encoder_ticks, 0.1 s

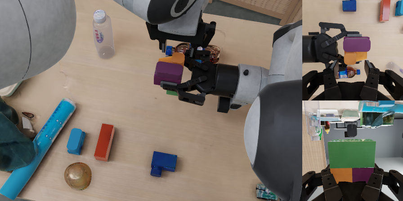R joints 17 26 -19 -131 94 82 -20, 480 -5 208, 0 100 0, -100 0 1, 59. L joints -8 5 -21 -116 2 121 107, 502 -19 280, 0 -1 -100, 2 100 -1, 52. Camera 76 -33 897, 42 7 -90, 17 -99 0
2244,2345,1832,562,3112,2986,1822,59,1963,2105,1809,729,2066,3421,3266,52

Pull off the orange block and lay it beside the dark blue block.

2244,2345,1832,562,3112,2986,1822,20,1959,2125,1806,710,2074,3455,3253,52
